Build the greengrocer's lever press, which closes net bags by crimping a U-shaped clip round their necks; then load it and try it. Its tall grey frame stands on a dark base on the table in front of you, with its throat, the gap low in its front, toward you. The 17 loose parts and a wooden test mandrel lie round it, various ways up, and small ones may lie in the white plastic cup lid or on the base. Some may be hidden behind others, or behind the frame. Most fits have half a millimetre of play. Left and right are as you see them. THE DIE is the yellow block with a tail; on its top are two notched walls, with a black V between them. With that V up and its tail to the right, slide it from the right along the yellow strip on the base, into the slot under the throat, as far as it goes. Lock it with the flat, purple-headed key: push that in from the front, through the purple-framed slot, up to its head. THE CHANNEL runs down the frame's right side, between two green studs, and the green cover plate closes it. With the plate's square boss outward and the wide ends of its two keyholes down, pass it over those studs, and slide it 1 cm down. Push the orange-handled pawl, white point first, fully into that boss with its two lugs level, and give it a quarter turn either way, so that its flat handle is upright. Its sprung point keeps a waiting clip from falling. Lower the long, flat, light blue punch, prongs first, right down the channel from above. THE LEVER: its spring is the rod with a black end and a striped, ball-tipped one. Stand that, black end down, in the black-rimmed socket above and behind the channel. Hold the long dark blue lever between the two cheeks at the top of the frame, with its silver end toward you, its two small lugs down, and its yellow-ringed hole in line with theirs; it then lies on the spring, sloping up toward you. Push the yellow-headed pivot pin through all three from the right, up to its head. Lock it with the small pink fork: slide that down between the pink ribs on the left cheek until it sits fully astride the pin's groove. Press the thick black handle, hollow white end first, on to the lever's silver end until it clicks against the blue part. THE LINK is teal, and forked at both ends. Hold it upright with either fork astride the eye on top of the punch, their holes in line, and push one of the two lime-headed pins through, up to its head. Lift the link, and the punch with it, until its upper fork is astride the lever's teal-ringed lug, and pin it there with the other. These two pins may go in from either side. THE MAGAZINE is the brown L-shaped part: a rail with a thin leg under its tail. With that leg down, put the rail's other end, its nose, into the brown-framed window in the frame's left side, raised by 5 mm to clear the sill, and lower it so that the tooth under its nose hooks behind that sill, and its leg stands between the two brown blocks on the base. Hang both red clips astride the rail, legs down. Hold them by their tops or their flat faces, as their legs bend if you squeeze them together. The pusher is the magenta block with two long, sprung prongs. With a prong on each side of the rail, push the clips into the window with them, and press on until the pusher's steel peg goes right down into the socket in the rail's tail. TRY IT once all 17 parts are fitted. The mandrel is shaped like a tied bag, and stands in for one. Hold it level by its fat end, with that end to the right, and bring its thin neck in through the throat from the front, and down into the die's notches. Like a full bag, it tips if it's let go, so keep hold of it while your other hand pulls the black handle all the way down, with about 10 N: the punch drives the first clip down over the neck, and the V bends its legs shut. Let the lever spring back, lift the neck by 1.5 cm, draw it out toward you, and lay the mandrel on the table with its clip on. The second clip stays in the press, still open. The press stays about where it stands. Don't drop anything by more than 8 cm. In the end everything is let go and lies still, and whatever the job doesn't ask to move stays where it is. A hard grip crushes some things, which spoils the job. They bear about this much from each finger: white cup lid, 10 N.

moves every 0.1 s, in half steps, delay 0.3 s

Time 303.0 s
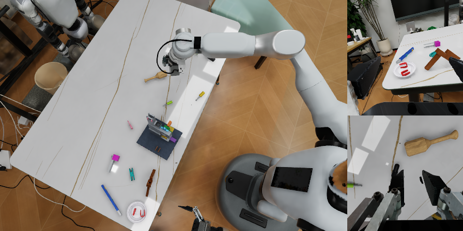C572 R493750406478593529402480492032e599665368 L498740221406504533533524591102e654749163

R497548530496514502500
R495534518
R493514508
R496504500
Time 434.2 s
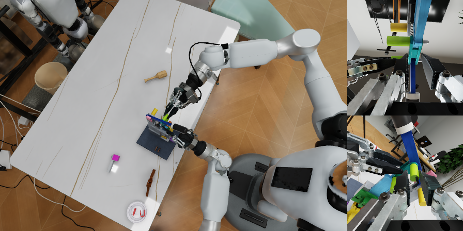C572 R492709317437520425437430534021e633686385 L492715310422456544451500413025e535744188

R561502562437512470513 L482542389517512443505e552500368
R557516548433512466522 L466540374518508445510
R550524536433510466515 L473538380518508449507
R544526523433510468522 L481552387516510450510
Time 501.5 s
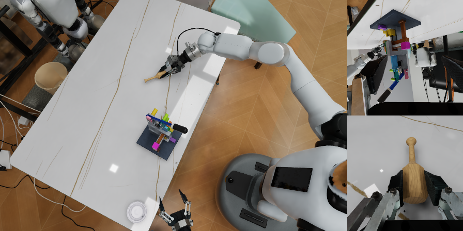C572 R479769397420551467463503593034e609684377 L495735246464540585407485467085e584693116

R575428430517478516490
R590456397518474518490
R595484370517474516490
R586492361517476516490
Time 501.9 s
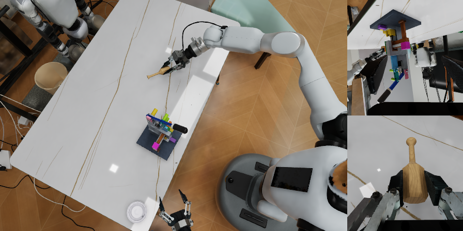C572 R490754391419547465454486588034e623674381 L495735246464540585407485467085e584693116

R574498349515474517490e588498509
R569502349515474517490e581512508
R558502348515476517490
R548500346516476519490
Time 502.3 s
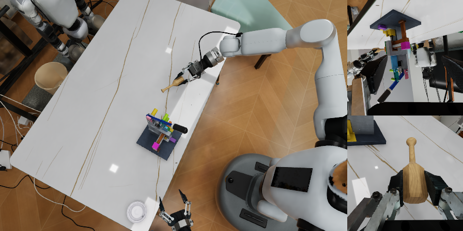C572 R505753370420544460444470577034e640668383 L495735246464540585407485467085e584693116

R538506344516476519490
R530510346517476516490
R509512347519474517490
R491512351520472519490e426504498
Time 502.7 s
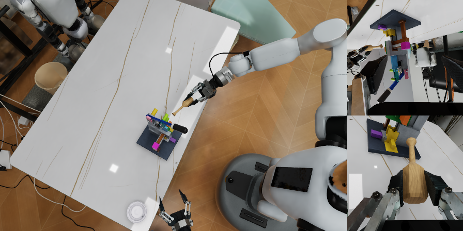C572 R515755337421539452438450560034e646669384 L495735246464540585407485467085e584693116

R462508403519476517490e415506494
R440506453516480515490
R441502497509490509490
R459502517
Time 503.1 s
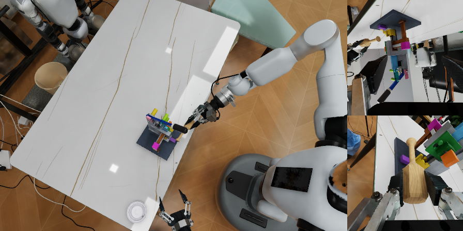C572 R512757313426536444437434541034e636669383 L495735246464540585407485467085e584693116

R481502516
R492498502
R498498496
R498498496
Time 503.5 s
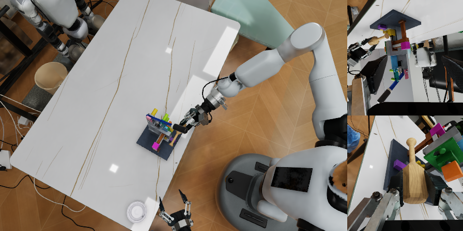C572 R505757315426536443438432538034e628670382 L495735246464540585407485467085e584693116

R498498496
R498498496
hold
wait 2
R496500500503498501490
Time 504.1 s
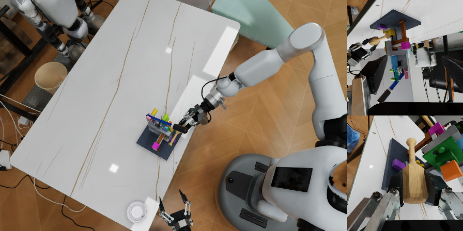C572 R505757314426536443437432537034e627669382 L495735246464540585407485467085e584693116

R494500501
R489500505
R488500508
R492502506
R492502506e502512504
R489502505e502514504
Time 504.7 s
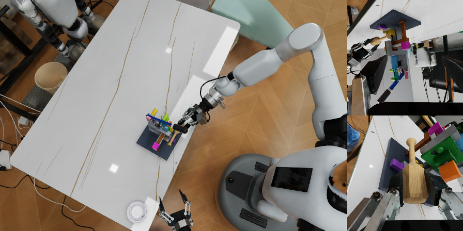C572 R503757315427536442437431536034e626670381 L495735246464540585407485467085e584693116

R491500509
R492502511
R489502510
R490502507
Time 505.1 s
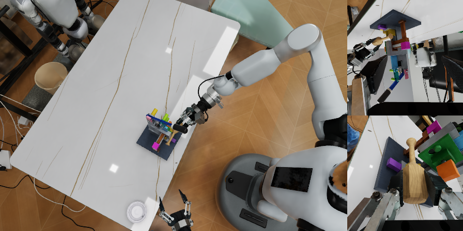C572 R501757315427536442437431536034e625671382 L495735246464540585407485467085e584693116

R492502506
R490502507e501512502
R492502506e504514503
R491500509
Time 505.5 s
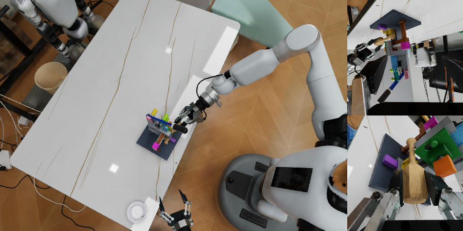C572 R499757317427536442437431536034e624672381 L495735246464540585407485467085e584693116

R490504511
R491502509
R492502506
R490502507
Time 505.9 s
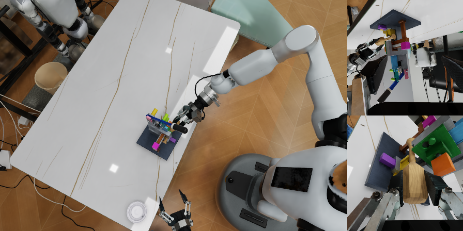C572 R497757318427536442437431536034e624673382 L495735246464540585407485467085e584693116

R492502506e504514503
R490500507e504516505
R490502511
R492502511
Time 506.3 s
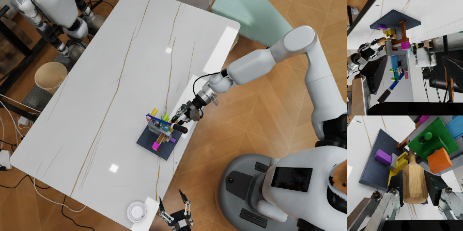C572 R495757318427536442437431536034e623673381 L495735246464540585407485467085e584693116

R497502504
hold
hold
hold
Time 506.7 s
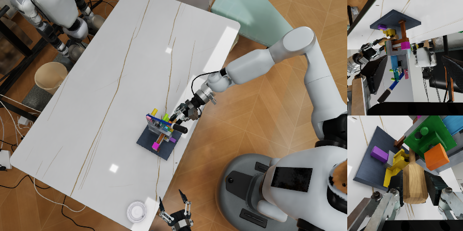C572 R494757320427536442437431536034e623675382 L495735246464540585407485467085e584693116

R500504500
R500506500
R500508500
R500508500
R500508500
R500506500501500502490e506516504
R501506502e509518505
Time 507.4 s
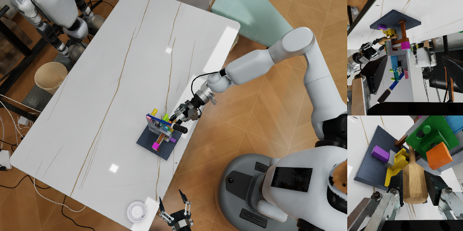C572 R494758320427536442437431536034e622676382 L495735246464540585407485467085e584693116

R501508506
R500510504
R500508504
R501504502
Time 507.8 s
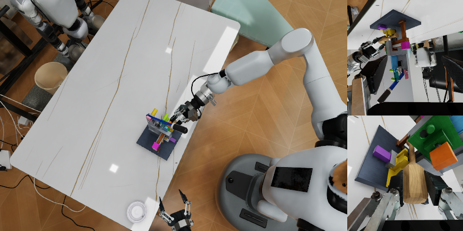C572 R494760320427536442438431536034e623678382 L495735246464540585407485467085e584693116

hold
hold
hold
L494494496501496488493
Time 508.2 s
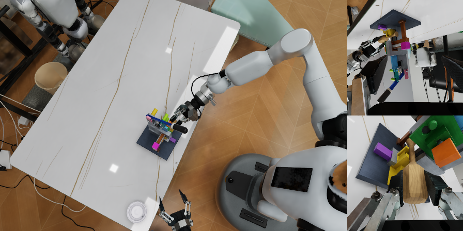C572 R494760320427536442438431536034e623678382 L495735246464540585407485467085e584693116

L489488492504494476493
L483478493512492456487
L480476494517488439490
L485470510516484432486
L496466524516484432490
L509464538515488439486
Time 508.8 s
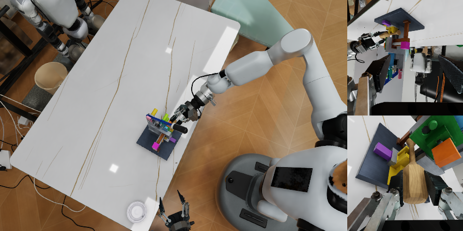C572 R494760320427536442438430536034e623678382 L494733245473544586410519462071e580692117

L509464542513488445490
L514462549512488447486
L518460551513490449491
L521452558514490447494
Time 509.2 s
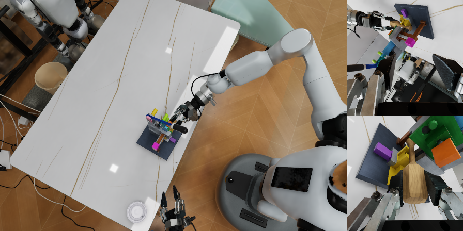C572 R494760320427536442438430536034e623678382 L496726252485544589434563458055e571690120

L522444565513488445500
L526432572514488442500
L528426577514488438500
L524418582515488435500e444494536
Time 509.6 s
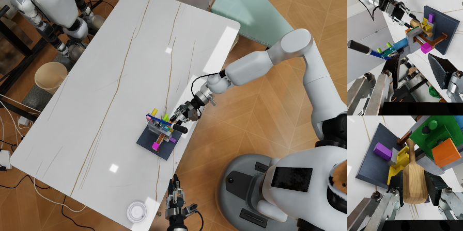C572 R494760320427536442438430536034e623678382 L501717264494539592470587461046e562687124

L520412584516488432500e445498538
L513438578514488442500
L508462572511490453500
L504488554508496474500
